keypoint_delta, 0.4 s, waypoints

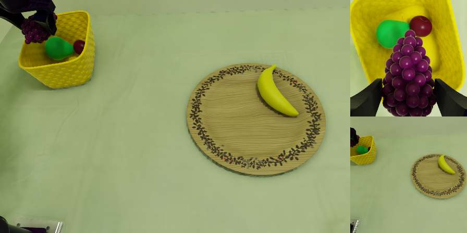R -360 342 499, -8 98 20, 97 12 -19, 66. Camera 511, -10 83 55, 99 11 0

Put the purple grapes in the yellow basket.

R496564517536510466457499480
